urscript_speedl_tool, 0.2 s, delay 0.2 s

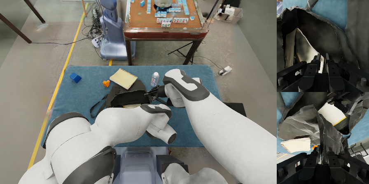R 52 687 275, -73 67 13, -43 -30 -85, 10. L 29 846 194, -43 67 60, 38 74 -56, 10. Camera 890, -1 92 39, 100 1 0

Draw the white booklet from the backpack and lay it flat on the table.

speedl(in_tool([0.001, -0.001, -0.002, 0.00, 0.00, 0.00]), a=5) # right
rq_move(254) # right
speedl(in_tool([-0.023, -0.095, -0.147, -0.03, -0.01, -0.01]), a=5) # left
rq_move(254) # left
